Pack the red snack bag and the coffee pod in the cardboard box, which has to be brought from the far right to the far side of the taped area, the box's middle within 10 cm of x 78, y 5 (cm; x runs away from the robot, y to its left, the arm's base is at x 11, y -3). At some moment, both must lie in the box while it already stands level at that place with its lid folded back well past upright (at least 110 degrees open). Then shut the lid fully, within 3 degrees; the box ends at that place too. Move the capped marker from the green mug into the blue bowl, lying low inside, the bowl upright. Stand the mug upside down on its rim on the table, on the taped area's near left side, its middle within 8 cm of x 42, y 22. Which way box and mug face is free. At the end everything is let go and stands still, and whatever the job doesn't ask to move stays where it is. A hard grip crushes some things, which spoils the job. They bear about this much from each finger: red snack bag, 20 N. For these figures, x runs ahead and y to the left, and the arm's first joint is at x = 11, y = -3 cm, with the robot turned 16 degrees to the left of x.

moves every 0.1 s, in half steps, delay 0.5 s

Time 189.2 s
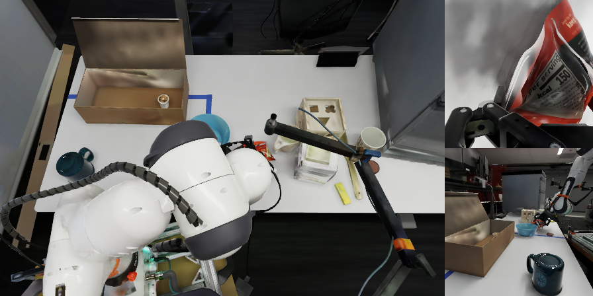C564 R535747364517582554483448584089e498608282

R499500496
R501500496
hold
hold
hold
R500498498500500500495
R500498498500500500495
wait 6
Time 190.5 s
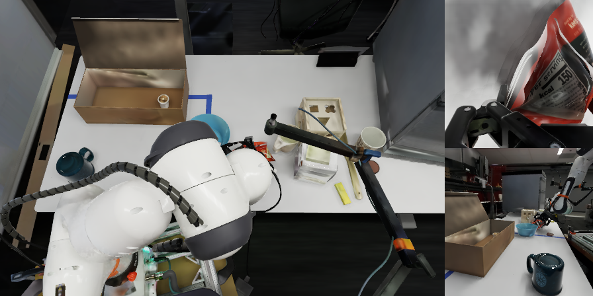C564 R535747363517582554483448584085e498608282

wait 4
R497480495500502498500
R495462495501504496500
R494442492503506495500
R493424494506508493500
R493406494508510492500
R491396496508510492500
R486388497508510492500
R482382498510512492500
R470388516508510494500
R460394530506508493500
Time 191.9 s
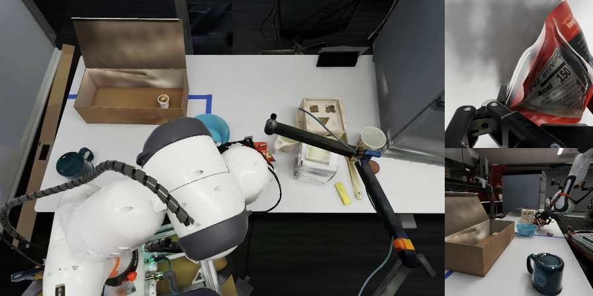C564 R535744362518582554482449584085e496605281

R452410551503506497500
R447422564
R445432574498504500500
R444436578
R446436578496504499500
